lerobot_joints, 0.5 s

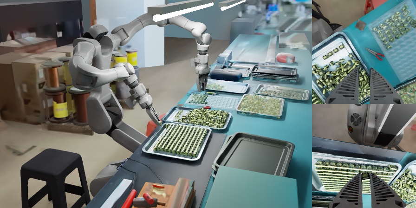R joints -7 -71 -101 -156 -57 10 77, 402 -111 88, 53 11 -84, -20 98 0, 23. L joints -44 35 151 -74 87 -63 36, 546 355 154, 2 -1 -100, 52 85 1, 30. Camera 945 -1674 800, -31 88 -34, 94 34 0
{"right_j1.pos": -7.1, "right_j2.pos": -70.9, "right_j3.pos": -100.7, "right_j4.pos": -156.1, "right_j5.pos": -57.1, "right_j6.pos": 10.1, "right_j7.pos": 77.4, "right_grip.pos": 19, "left_j1.pos": -44.1, "left_j2.pos": 34.6, "left_j3.pos": 150.8, "left_j4.pos": -73.9, "left_j5.pos": 86.6, "left_j6.pos": -62.6, "left_j7.pos": 35.8, "left_grip.pos": 25}

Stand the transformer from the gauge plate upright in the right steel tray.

{"right_j1.pos": -9.4, "right_j2.pos": -88.3, "right_j3.pos": -104.5, "right_j4.pos": -157.9, "right_j5.pos": -64.1, "right_j6.pos": 9.0, "right_j7.pos": 71.7, "right_grip.pos": 10, "left_j1.pos": -48.5, "left_j2.pos": 31.2, "left_j3.pos": 164.0, "left_j4.pos": -81.7, "left_j5.pos": 12.6, "left_j6.pos": -54.3, "left_j7.pos": -27.4, "left_grip.pos": 26}
